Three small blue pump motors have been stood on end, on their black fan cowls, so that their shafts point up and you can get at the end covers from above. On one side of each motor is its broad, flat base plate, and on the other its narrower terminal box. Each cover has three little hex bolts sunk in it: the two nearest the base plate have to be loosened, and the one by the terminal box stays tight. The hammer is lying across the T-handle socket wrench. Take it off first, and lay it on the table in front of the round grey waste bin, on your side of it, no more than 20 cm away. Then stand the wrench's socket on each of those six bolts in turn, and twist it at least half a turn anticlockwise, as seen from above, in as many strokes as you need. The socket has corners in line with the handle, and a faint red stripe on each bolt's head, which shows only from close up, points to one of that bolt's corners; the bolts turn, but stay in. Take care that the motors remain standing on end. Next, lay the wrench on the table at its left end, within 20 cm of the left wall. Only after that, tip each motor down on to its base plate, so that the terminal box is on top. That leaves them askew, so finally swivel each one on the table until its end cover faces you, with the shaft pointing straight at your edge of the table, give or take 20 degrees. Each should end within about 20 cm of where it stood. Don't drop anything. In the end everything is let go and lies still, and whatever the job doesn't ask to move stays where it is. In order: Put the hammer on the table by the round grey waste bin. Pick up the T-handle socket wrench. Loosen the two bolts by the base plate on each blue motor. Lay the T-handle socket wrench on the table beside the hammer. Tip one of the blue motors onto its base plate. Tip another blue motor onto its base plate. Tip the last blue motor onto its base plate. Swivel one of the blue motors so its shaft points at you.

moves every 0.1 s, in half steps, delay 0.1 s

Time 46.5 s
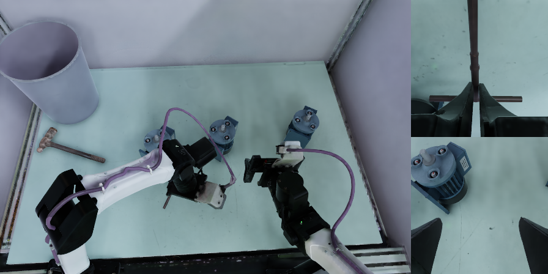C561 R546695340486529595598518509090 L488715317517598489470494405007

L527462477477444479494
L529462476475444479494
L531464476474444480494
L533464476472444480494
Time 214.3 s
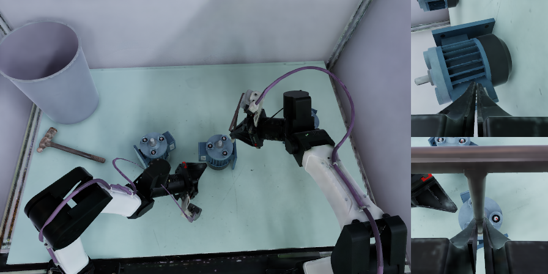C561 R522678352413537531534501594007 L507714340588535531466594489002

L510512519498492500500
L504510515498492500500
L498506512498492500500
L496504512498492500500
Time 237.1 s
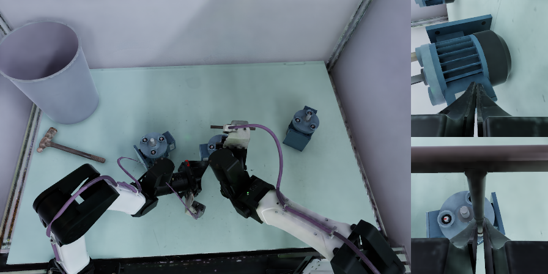C561 R523691350504535593600500496007 L508716343587536533467593488002

R500494502
R500494502
R500494502
R500494502
R502494502
R502494502
R502494502
R502494500
R502494500
R502494500
R502494500
R502494500
R502496500
R502496500
R502496500
hold
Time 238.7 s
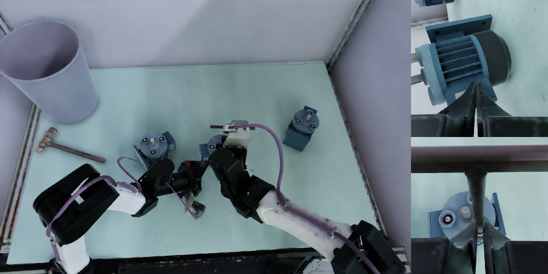C561 R523691350503535594600501496007 L508716343587536533467593488002

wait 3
R500506502
R500510502498502498494
R500514502
R498518502497502496493
R498522502495502495494
R498526502495502495494
R498532502493502493494
R498534502493502493494
R498536502493502493494
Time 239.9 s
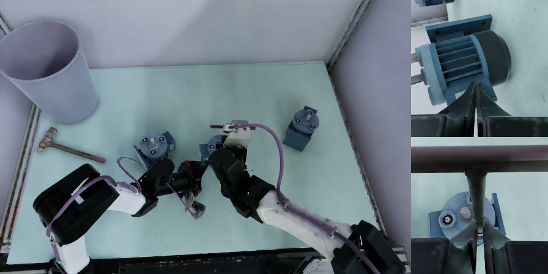C561 R523691350504535594600501496007 L508716343587536533467593488002

R498538502491502493494
R498540502491502491494
R498542500489500491494
R498542500489500491494
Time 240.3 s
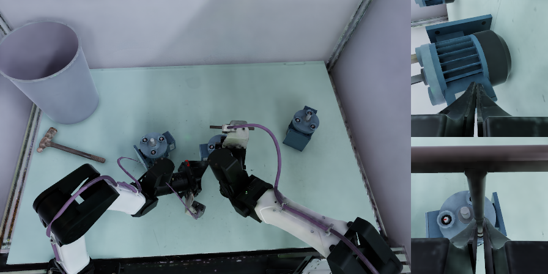C561 R522693351504535593600500496007 L508716343587536533467593488002

R500500500500500500493
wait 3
R503518494495498495494
R506532489489498491494
R497518490493490495494
R487502492496480499494
R479500491498468502494
R471500494497456504494
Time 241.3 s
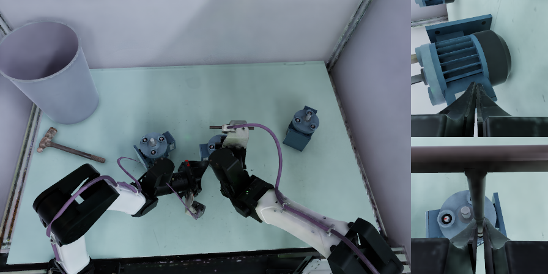C561 R522692351500536593600500500007 L508716343587536533467593488002

R469504494498448502494
R467506494498440502494
R465502489500438502494
R465498487501436504494
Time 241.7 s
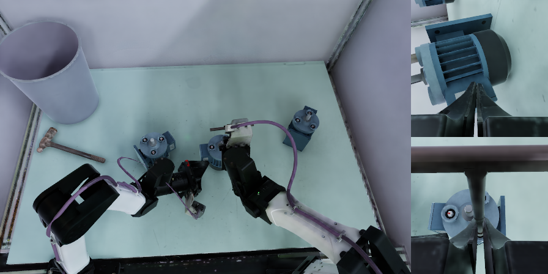C561 R522692351481537591598500521007 L508716343587536533467593488002

R463494487503434504494
R464490485505434505494
R463492487503434504494
R461494489502434502494
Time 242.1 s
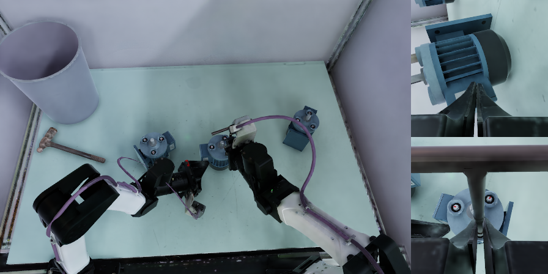C561 R521692351459537583590501544007 L508716343587536533467593488002

R464496485502432502494
R466496481500432502494
R466496481499432504494
R468498480499432504494
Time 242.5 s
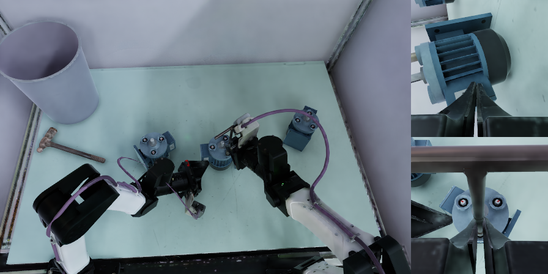C561 R521692350439536571576502565007 L508716343587536533467593488002

R469498478497432504494
R471500476496432503494
R475500475494432503494
R478502471493434505494
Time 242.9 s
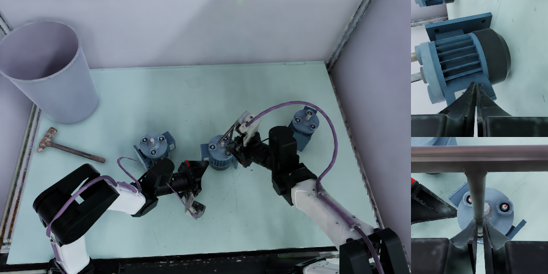C561 R520692349424536554558502581007 L508716343587536533467593488002

R480502467493434505494
R482502465491434507494
R483500461489434507493
R485500458487434508494
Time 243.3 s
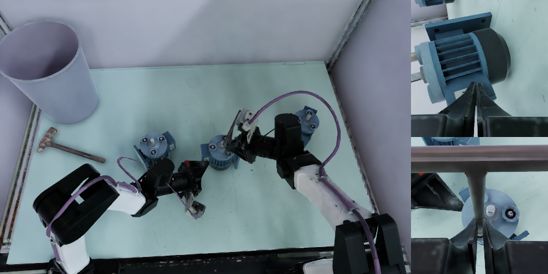C561 R520692349413536533536502593007 L508716343587536533467593488002

R487498458487438510494
R489494458486442512494
R489492458486448514494
R489488460484452514494
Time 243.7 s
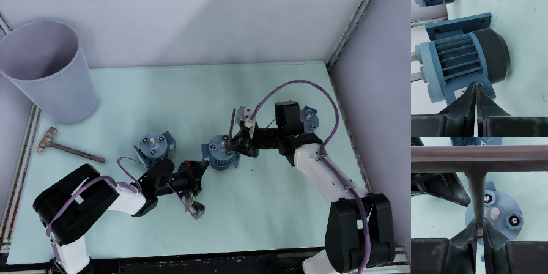C561 R520692349408537512514502599007 L508716343587536533467593488002

R489484460484458516494
R491480461482462516494
R489478462482466518494
R488476466482468518494
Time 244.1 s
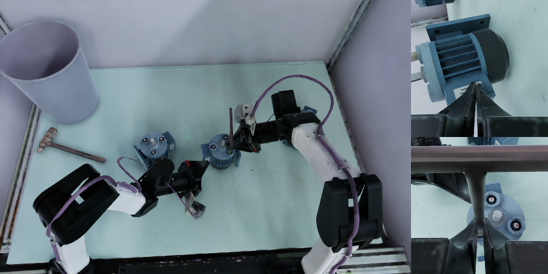C561 R520692349408538497497501600007 L508716343587536533467593488002

R488474472481474520494
R487474478481480520494
R484474480481488520494
R484474486481492520494
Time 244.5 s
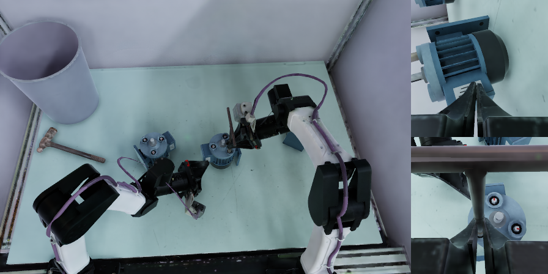C561 R521692349409539488487501599007 L508716343587536533467593488002

R484474486483506520494
R485472488483518520494
R486448480491518521494
R487422474499512520494
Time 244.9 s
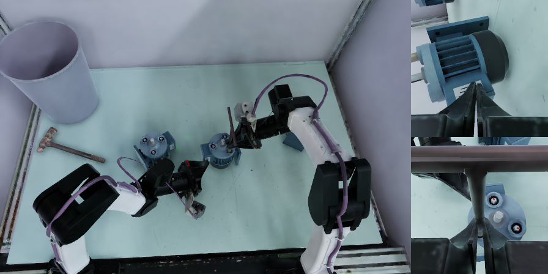C561 R521692349407537493492499600007 L508716343587536533467593488002

R488400472506504519494
R488396466508500519494
R489430458498506516494
R492462457488512513494
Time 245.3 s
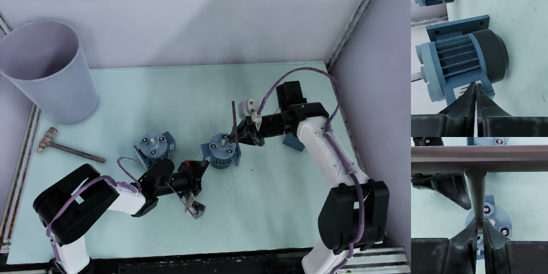C561 R521679348406534501496487599007 L508716343587536533467593488002

R494488453479522509494
R495496461477526507494
R494500469479530503494
R493498475481530504494
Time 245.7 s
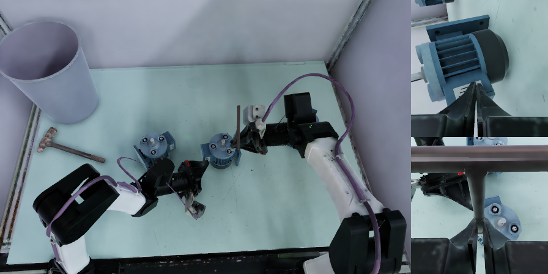C561 R522678342406533512510491599007 L508716343587536533467593488002

R493498479482526502494
R491502479482524502494
R491506479482522502494
R491512475482522502494
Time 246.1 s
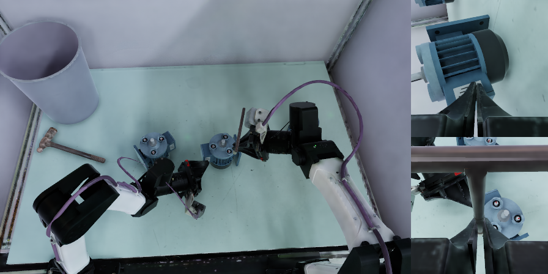C561 R523677340409535525524494597007 L508716343587536533467593488002

R491510477484520502494
R490506483486512502494
R489506489488506502494
R489508491490500503494
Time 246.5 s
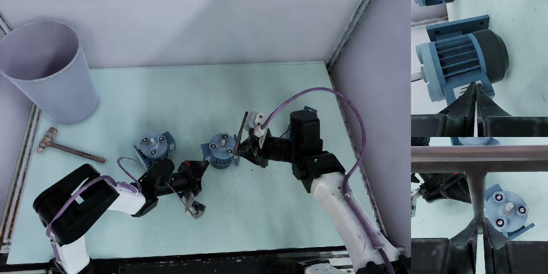C561 R524677339412536532533496594007 L508716343587536533467593488002

R487510488490498503494
R486510486490496503494
R486510486490496503494
R488510486492494503494
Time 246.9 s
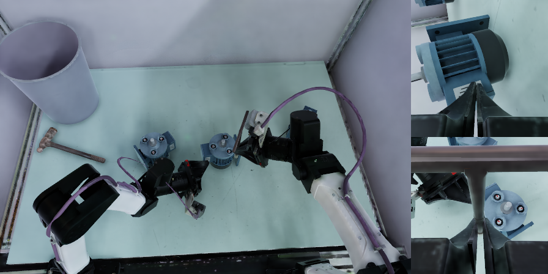C561 R523677338413536532534498594007 L508716343587536533467593488002

R491510491494496503494
R495508493494496501494
R495504495
R494502497
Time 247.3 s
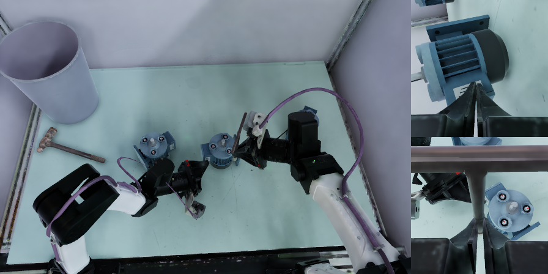C561 R523678338412537531533500594007 L508716343587536533467593488002

R496502497
hold
R498496498
R500494498
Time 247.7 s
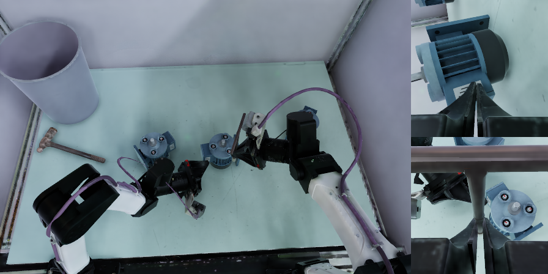C561 R522679337412537530532501595007 L508716343587536533467593488002

R500494500
R500494502
R500494502
R501492504
